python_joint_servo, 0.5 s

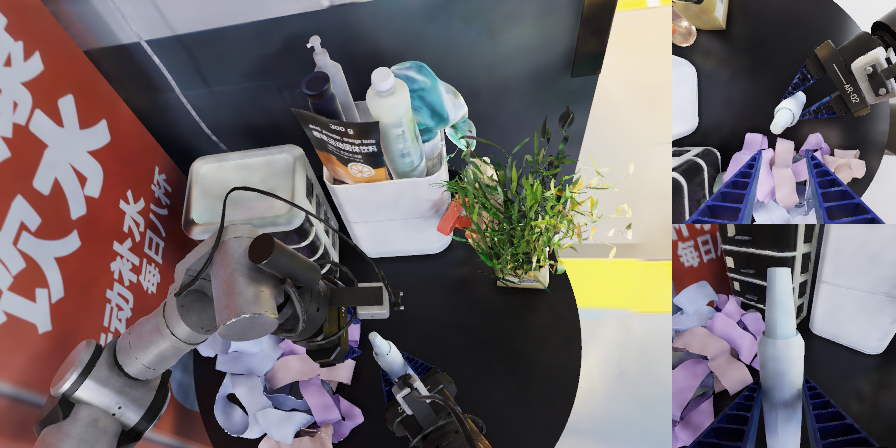R joints 3 -37 35 -110 -37 5 -107, 368 -64 131, 74 62 -27, 65 -76 2, 38. L joints -68 25 -35 -96 64 102 103, 376 -27 260, 5 -31 -95, -99 -14 -1, 45. Camera 158 -219 1063, 44 26 -86, 11 -96 -24
right.servo_j([0.054, -0.650, 0.607, -1.918, -0.644, 0.093, -1.866])
right.gripper.move(0.038)
left.servo_j([-1.189, 0.438, -0.618, -1.675, 1.121, 1.787, 1.803])
left.gripper.move(0.045)

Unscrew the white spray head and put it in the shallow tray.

right.servo_j([0.034, -0.520, 0.739, -1.629, -0.588, -0.369, -1.882])
right.gripper.move(0.000)
left.servo_j([-1.396, 0.384, -0.828, -1.465, 1.225, 1.772, 1.965])
left.gripper.move(0.043)
